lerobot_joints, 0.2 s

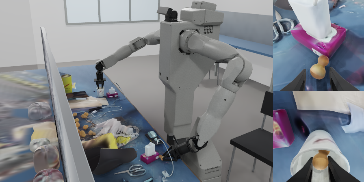R joints -28 -73 51 85 7 -18 66, 483 -560 66, -1 0 -100, 98 -20 -1, 22. L joints 18 88 -82 -90 60 -36 2, 390 548 22, 79 -35 -50, -49 -85 -18, 36. Camera 991 1684 879, -33 -88 -34, -93 36 0
{"right_j1.pos": -28.2, "right_j2.pos": -73.0, "right_j3.pos": 51.2, "right_j4.pos": 84.6, "right_j5.pos": 7.0, "right_j6.pos": -17.7, "right_j7.pos": 66.4, "right_grip.pos": 25, "left_j1.pos": 18.4, "left_j2.pos": 87.8, "left_j3.pos": -82.0, "left_j4.pos": -89.5, "left_j5.pos": 60.3, "left_j6.pos": -35.8, "left_j7.pos": 1.7, "left_grip.pos": 40}

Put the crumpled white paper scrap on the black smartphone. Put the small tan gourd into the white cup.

{"right_j1.pos": -28.3, "right_j2.pos": -72.7, "right_j3.pos": 51.2, "right_j4.pos": 84.2, "right_j5.pos": 7.0, "right_j6.pos": -17.2, "right_j7.pos": 66.7, "right_grip.pos": 22, "left_j1.pos": 18.4, "left_j2.pos": 87.7, "left_j3.pos": -82.0, "left_j4.pos": -89.5, "left_j5.pos": 60.2, "left_j6.pos": -35.8, "left_j7.pos": 1.7, "left_grip.pos": 41}
